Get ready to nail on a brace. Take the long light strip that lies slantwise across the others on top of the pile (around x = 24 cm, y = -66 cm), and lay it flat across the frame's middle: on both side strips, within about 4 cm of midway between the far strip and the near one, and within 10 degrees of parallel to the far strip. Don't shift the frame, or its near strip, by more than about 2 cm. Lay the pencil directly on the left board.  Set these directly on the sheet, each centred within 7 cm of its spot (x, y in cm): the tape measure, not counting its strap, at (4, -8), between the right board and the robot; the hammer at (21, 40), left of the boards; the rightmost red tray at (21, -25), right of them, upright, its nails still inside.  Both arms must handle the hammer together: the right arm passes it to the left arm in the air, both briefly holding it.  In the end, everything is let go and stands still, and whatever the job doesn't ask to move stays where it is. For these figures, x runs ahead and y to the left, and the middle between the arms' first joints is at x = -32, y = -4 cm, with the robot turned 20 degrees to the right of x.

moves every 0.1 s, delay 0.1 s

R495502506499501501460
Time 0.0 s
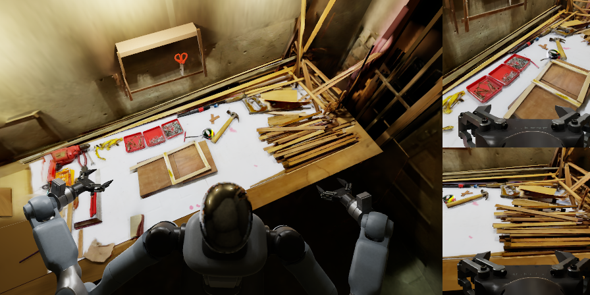C562 R619775352475556579595498531103e604751211 L363778365544558569585499447104e378751236

R489504511499502501460
R474508525498504502460e513491507
R463512535496507504468e523487514
R451518541494506504480
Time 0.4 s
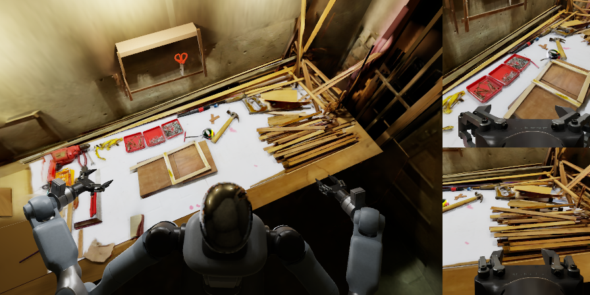C562 R614777360480557580597501524058e608749214 L363778365544558569585499447104e378751236

R448518545494507504490
R446519545494507505500e553475552
R446520545494507505500
R448519545494507504500
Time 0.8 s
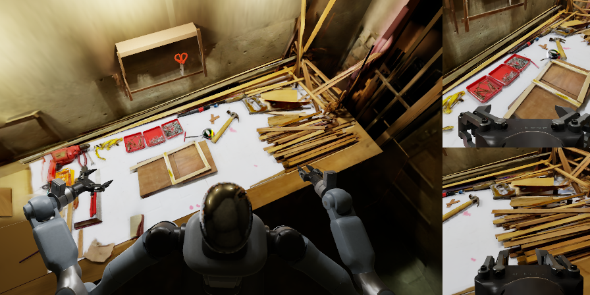C562 R596785378486562577599509510044e625740232 L363778365544558569585499447104e378751236

R450517546494507504500
R451517545494508504500e533453612
R454518546494509504500
R452521546494508504500
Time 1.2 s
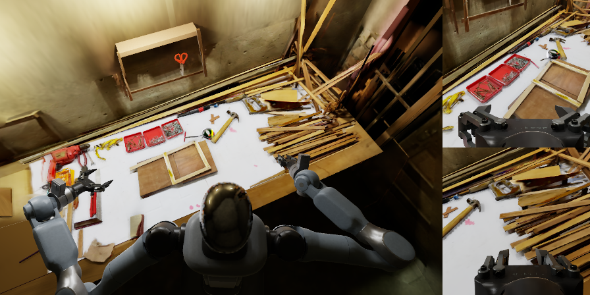C562 R575791396491567573598517496044e639726273 L363778365544558569585499447104e378751236

R455520547495508503500
R456519547495509503500
R456517549495509504500e460485591
R457517550495510504500e455493579
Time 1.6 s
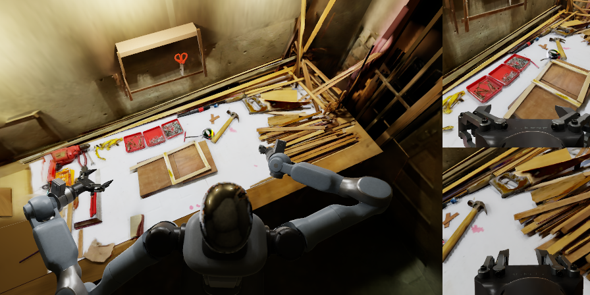C562 R555799414496573568596522482044e630715316 L363778365544558569585499447104e378751236

R458516551495510504500
R456517550495510505500
R458516551495511505500
R458517551495511504500
